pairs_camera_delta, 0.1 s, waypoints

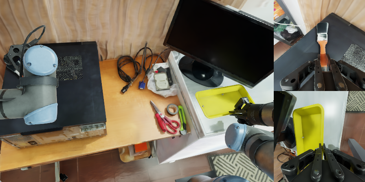R 403 92 786, -20 7 98, 18 98 -4, 6. L -392 -39 720, -52 12 85, 59 -67 46, 22. Camera 851, 11 -49 -86

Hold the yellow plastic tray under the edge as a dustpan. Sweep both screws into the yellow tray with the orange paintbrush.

R: position x=+69 y=+28 z=+9 rotation rx=-1.3 ry=+0.5 rz=+0.4 grip=-6 | L: position x=+0 y=+2 z=+3 rotation rx=-0.2 ry=+0.0 rz=+0.2 grip=-22
